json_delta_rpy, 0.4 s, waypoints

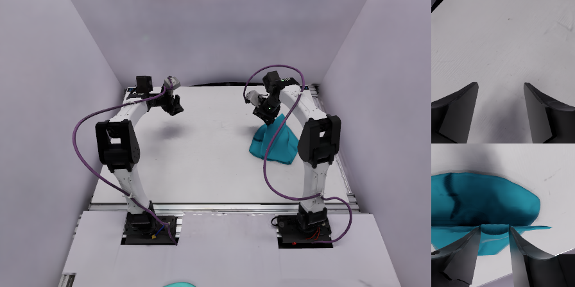R 453 -209 109, 23 14 -96, 89 -44 14, 37. L 527 222 138, 54 -67 -52, -78 -62 -2, 61. Camera -123 25 859, 51 2 -86, 0 -100 -2

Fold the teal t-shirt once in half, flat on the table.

{"right": {"position": {"x": -6.6, "y": 4.2, "z": 5.2}, "rotation": {"roll": -0.7, "pitch": 1.0, "yaw": -0.1}, "grip": 0.00}, "left": {"position": {"x": -0.1, "y": 0.0, "z": -0.2}, "rotation": {"roll": -0.1, "pitch": 0.0, "yaw": -0.1}}}
